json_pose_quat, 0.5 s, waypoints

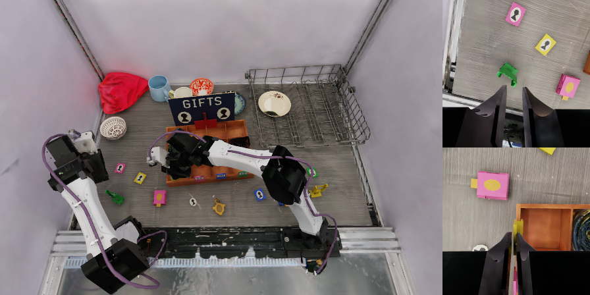R 213 183 111, -7 68 -73, 99 11 1, 3. L 184 406 194, 55 15 -82, 27 -96 0, 16. Camera -167 -5 978, 50 1 -87, -1 -100 -2
{"right": {"position": [0.213, 0.183, 0.111], "rotation": [0.272, -0.619, -0.694, -0.247], "gripper": 0.003}, "left": {"position": [0.184, 0.406, 0.194], "rotation": [0.041, -0.946, -0.130, -0.295], "gripper": 0.016}}

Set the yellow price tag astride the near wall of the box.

{"right": {"position": [0.212, 0.178, 0.102], "rotation": [0.270, -0.628, -0.689, -0.240], "gripper": 0.000}}
